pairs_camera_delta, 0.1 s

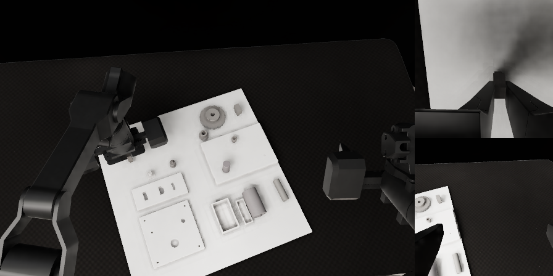R 246 17 528, -3 -44 89, 100 -2 2, 86. L -179 39 803, -2 35 94, 93 -35 15, 7. Camera 779, 0 -42 -91

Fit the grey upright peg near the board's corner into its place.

R: position x=+0 y=+0 z=+0 | L: position x=+0 y=-1 z=-5 rotation rx=-0.3 ry=+0.2 rz=-0.1 grip=-7
